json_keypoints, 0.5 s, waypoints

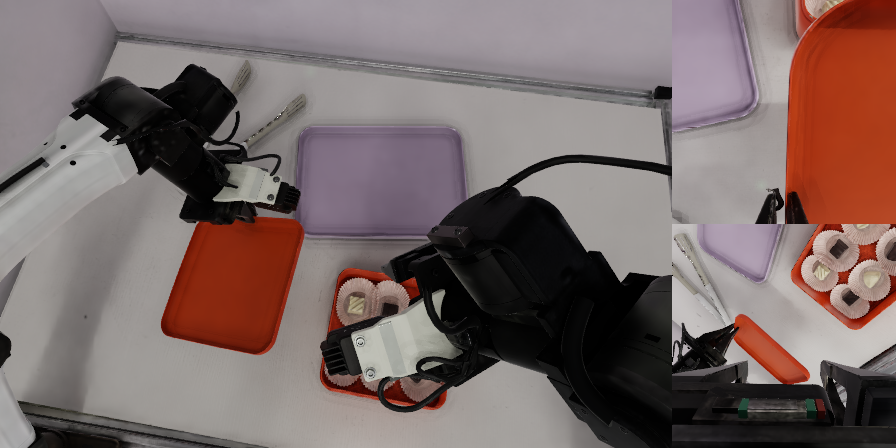R 234 -59 318, 23 47 -85, -79 -42 -45, 60. L 362 158 145, -4 -38 -93, -100 8 1, 2. Camera 131 -14 758, 36 7 -93, 15 -99 -1
{"right": {"points": [206.1, -115.3, 419.7, 265.8, -41.9, 335.6, 202.7, -76.0, 299.5]}, "left": {"points": [366.8, 202.8, 256.5, 351.5, 158.6, 145.4, 373.3, 156.8, 145.3]}}

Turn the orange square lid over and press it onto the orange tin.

{"right": {"points": [203.6, -82.9, 417.7, 231.2, 10.9, 337.4, 206.4, -52.5, 294.9]}, "left": {"points": [398.8, 131.1, 264.4, 363.0, 35.5, 200.6, 382.3, 30.5, 200.4]}}
